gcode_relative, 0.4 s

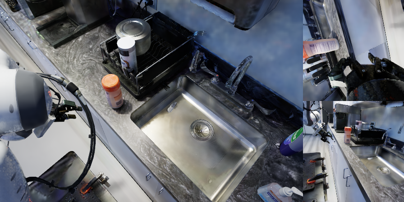R 327 371 -4, 67 -27 -70, -63 31 -72, 58. Camera 227 -191 798, 40 36 -84, 68 -74 1

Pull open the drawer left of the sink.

G91 G1 X1.3 Y44.5 Z-18.7 A-0.2 B-4.3 C6.4 S54.8
